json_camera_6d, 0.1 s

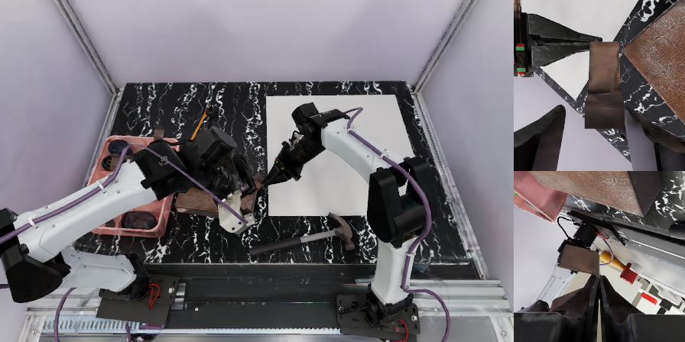R 23 29 804, -67 50 55, 68 72 17, 2. L -36 14 722, 56 23 80, -73 60 34, 52. Camera 852, -1 -51 -86
{"right": {"position": [0.023, 0.029, 0.804], "rotation": [0.306, -0.487, 0.818, 0.677, 0.716, 0.173], "gripper": 0.002}, "left": {"position": [-0.036, 0.014, 0.722], "rotation": [0.397, 0.771, -0.498, -0.726, 0.595, 0.344], "gripper": 0.052}}

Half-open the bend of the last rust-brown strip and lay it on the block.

{"right": {"position": [0.023, 0.029, 0.804], "rotation": [0.306, -0.488, 0.818, 0.677, 0.716, 0.173], "gripper": 0.000}, "left": {"position": [-0.035, 0.021, 0.739], "rotation": [0.415, 0.762, -0.497, -0.729, 0.606, 0.320], "gripper": 0.052}}
